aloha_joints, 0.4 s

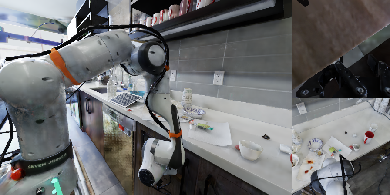R joints -4 62 -8 -122 149 101 -140, 576 -10 -222, 88 36 -31, -14 81 56, 55. Camera 17 -424 289, 63 75 -21, 77 -64 3
[-0.068, 1.076, -0.142, -2.136, 2.592, 1.755, -2.436, 0.63]

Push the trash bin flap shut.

[-0.066, 1.015, -0.168, -2.238, 2.560, 1.757, -2.440, 0.64]
